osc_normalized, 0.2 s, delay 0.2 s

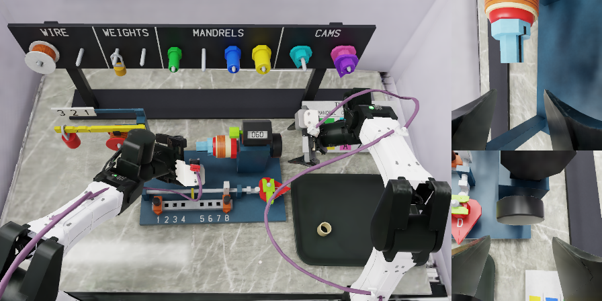R 413 -198 137, 12 86 -50, 97 0 24, 86. L 401 88 121, 51 -67 -53, -72 0 -69, 65. Camera -24 5 951, 46 -3 -89, -2 -100 3

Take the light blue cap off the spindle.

[-0.002, 0.001, -0.001, 0.003, 0.002, 0.001, -1.00, 0.001, 0.002, -0.003, 0.003, 0.002, 0.001, -0.52]
